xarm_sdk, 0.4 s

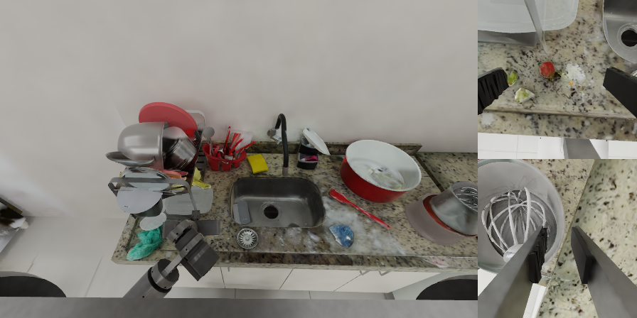R 488 -937 222, 25 8 -97, 32 -95 1, 24. L 398 149 110, 45 2 -89, 5 -100 0, 96. Base. Camera 62 1 846, 68 0 -74, 1 -100 0
right.set_servo_cartesian([488.3, -936.5, 221.8, 179.6, -15.0, 18.9])
right.set_gripper_position(213)
left.set_servo_cartesian([397.6, 148.9, 110.1, 179.8, -26.8, 3.1])
left.set_gripper_position(850)
base.move(0.0, 0.0, 0.0)

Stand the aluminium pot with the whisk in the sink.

right.set_servo_cartesian([494.9, -937.2, 205.0, 180.1, -15.2, 18.8])
right.set_gripper_position(215)
left.set_servo_cartesian([397.5, 148.9, 110.1, 179.8, -26.8, 3.1])
left.set_gripper_position(840)
